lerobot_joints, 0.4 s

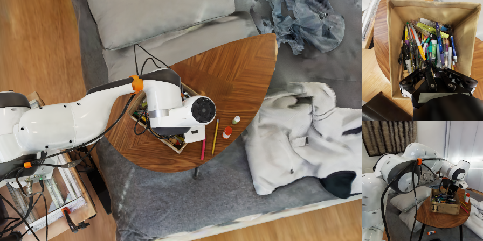R joints -42 15 24 -102 5 108 43, 560 -164 70, -11 22 -97, 89 46 0, 9. Camera 455 -373 1290, 8 16 -98, 88 -48 0
{"j1.pos": -42.0, "j2.pos": 15.4, "j3.pos": 23.8, "j4.pos": -102.3, "j5.pos": 4.9, "j6.pos": 108.0, "j7.pos": 42.9, "grip.pos": 10}

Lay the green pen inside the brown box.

{"j1.pos": -41.8, "j2.pos": 16.3, "j3.pos": 23.7, "j4.pos": -103.1, "j5.pos": 4.5, "j6.pos": 109.6, "j7.pos": 43.3, "grip.pos": 1}
